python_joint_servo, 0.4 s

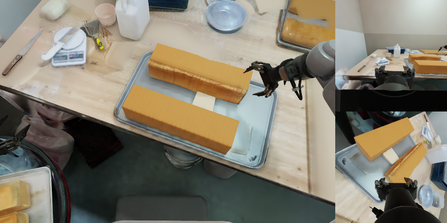R joints 49 29 -90 72 21 24 -60, 611 -345 154, 29 37 -88, 80 41 44, 89. L joints 89 -52 -84 -110 -34 33 53, 420 458 219, 90 -36 -26, -36 -93 3, 89. Camera 115 -34 935, 43 0 -90, 1 -100 0
right.servo_j([0.859, 0.499, -1.577, 1.251, 0.364, 0.424, -1.054])
right.gripper.move(0.089)
left.servo_j([1.546, -0.909, -1.463, -1.927, -0.599, 0.568, 0.917])
left.gripper.move(0.089)

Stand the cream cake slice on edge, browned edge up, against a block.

right.servo_j([0.892, 0.666, -1.579, 1.297, 0.252, 0.435, -1.120])
